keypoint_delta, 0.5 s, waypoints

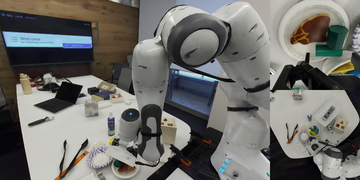R -43 581 567, -11 94 33, -93 -21 31, 81. Camera 641, 1 33 94, 100 -3 0

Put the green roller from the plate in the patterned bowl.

R496516504496499501504500498
